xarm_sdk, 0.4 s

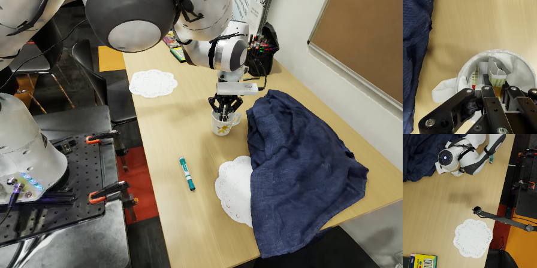R 609 89 71, -5 -17 -98, -97 25 1, 15. Camera 252 -468 650, 30 62 -72, 93 -36 8
arm.set_servo_cartesian([608.6, 89.3, 70.9, 179.7, -10.2, -104.3])
arm.set_gripper_position(143)

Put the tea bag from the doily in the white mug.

arm.set_servo_cartesian([610.0, 92.3, 70.5, 179.8, -9.8, -104.8])
arm.set_gripper_position(0)
